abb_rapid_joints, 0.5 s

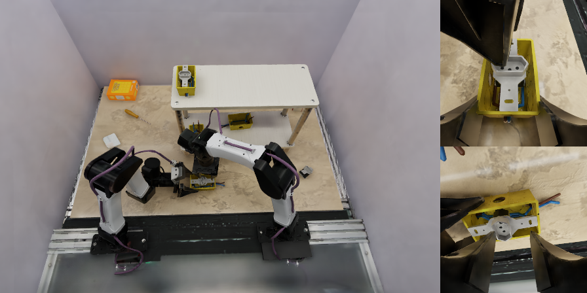R joints 51 111 87 -63 9 61, 224 -22 83, 15 -6 -99, -19 -98 3, 44. L joints -29 114 20 73 58 17, 213 25 29, 2 -98 -19, -100 -2 2, 60. Camera -166 -26 983, 50 -6 -87, -7 -100 3
T_ROB_R: MoveAbsJ [50.9,110.7,86.8,-62.5,9.1,61.4], vmax, fine, tool0;
T_ROB_R: g_MoveTo 44.3;
T_ROB_L: MoveAbsJ [-29.2,113.9,20.4,72.6,57.9,17.5], vmax, fine, tool0;
T_ROB_L: g_MoveTo 59.7;

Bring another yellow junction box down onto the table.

T_ROB_R: MoveAbsJ [50.4,95.8,68.4,-38.9,26.3,49.5], vmax, fine, tool0;
T_ROB_R: g_MoveTo 45.7;
T_ROB_L: g_MoveTo 18.7;
